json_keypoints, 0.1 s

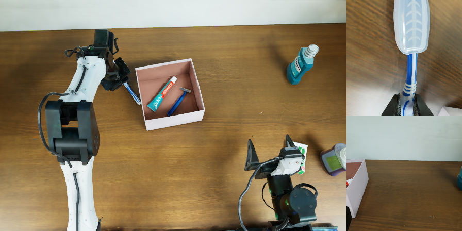R 247 -233 176, 99 7 -8, 7 -100 0, 98. L 529 186 17, 22 -18 -96, 52 -81 28, 12. Camera 39 35 907, 37 -2 -93, -4 -100 1
{"right": {"points": [127.9, -240.4, 186.0, 243.4, -173.5, 176.3, 251.2, -291.6, 176.4]}, "left": {"points": [502.4, 207.7, 131.5, 537.5, 172.9, 21.0, 521.1, 198.4, 12.3]}}

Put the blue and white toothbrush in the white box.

{"right": {"points": [127.9, -240.5, 186.1, 243.4, -173.6, 176.5, 251.2, -291.8, 176.6]}, "left": {"points": [504.3, 208.9, 135.2, 537.9, 178.2, 23.7, 526.9, 195.4, 17.7]}}
